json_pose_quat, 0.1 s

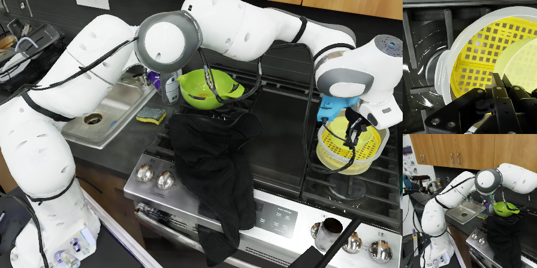R 650 -443 181, 21 6 -98, 94 25 22, 4. Camera -135 -565 816, 56 49 -67, 65 -76 0
{"arm": {"position": [0.650, -0.443, 0.181], "rotation": [0.064, 0.606, 0.788, 0.090], "gripper": 0.004}}

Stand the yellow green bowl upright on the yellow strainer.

{"arm": {"position": [0.656, -0.449, 0.164], "rotation": [0.075, 0.604, 0.787, 0.100], "gripper": 0.000}}
